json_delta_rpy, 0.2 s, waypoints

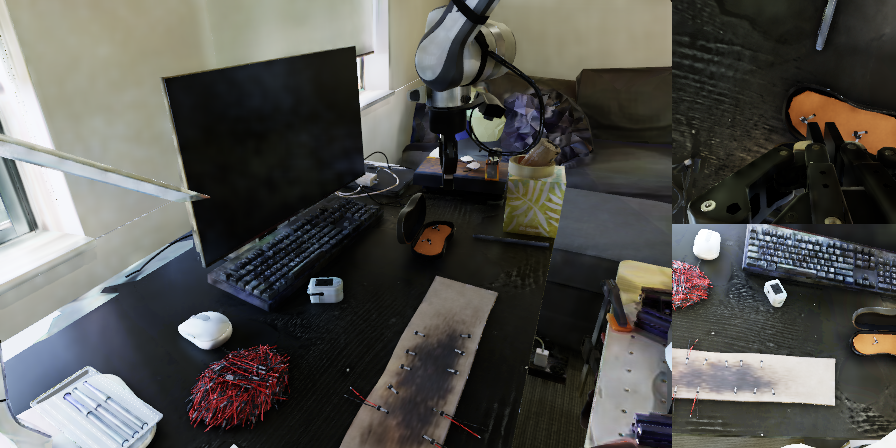R 476 -305 126, -6 -2 -100, -44 90 1, 8. Camera 158 611 497, 50 -75 -44, -84 -54 -5

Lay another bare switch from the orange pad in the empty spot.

{"arm": {"position": {"x": -1.3, "y": 2.9, "z": 2.1}, "rotation": {"roll": 0.8, "pitch": -0.4, "yaw": 0.3}, "grip": 0.00}}
